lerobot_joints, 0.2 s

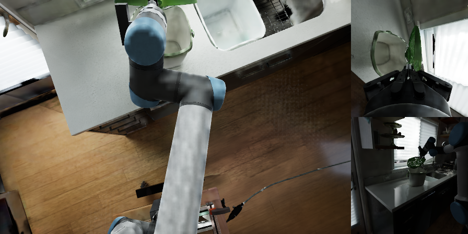R joints -205 -73 86 -149 -81 -98, 750 -167 396, 71 -17 -69, 67 -16 73, 1. Camera 360 -129 919, 12 -3 -99, -25 -97 0
{"j1.pos": -205.5, "j2.pos": -73.2, "j3.pos": 86.1, "j4.pos": -148.8, "j5.pos": -81.2, "j6.pos": -98.3, "grip.pos": 1}

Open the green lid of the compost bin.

{"j1.pos": -204.7, "j2.pos": -70.5, "j3.pos": 78.3, "j4.pos": -140.8, "j5.pos": -82.2, "j6.pos": -98.2, "grip.pos": 0}
